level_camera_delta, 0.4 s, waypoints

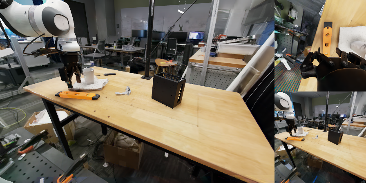R -313 248 565, 0 100 -2, 11 2 99, 72. Camera 322, 1 44 90, 100 -3 0

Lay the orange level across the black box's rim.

R504558503501500500500
